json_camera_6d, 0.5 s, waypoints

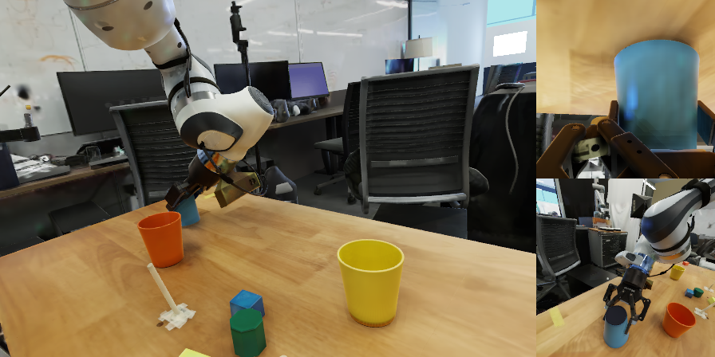R -214 61 777, -59 61 54, -48 27 -83, 68. Camera 291, -12 -96 -27
{"arm": {"position": [-0.214, 0.061, 0.777], "rotation": [0.650, 0.748, -0.133, -0.483, 0.272, -0.832], "gripper": 0.068}}

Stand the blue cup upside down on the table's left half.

{"arm": {"position": [-0.213, 0.061, 0.781], "rotation": [0.654, 0.747, -0.118, -0.480, 0.289, -0.829], "gripper": 0.027}}
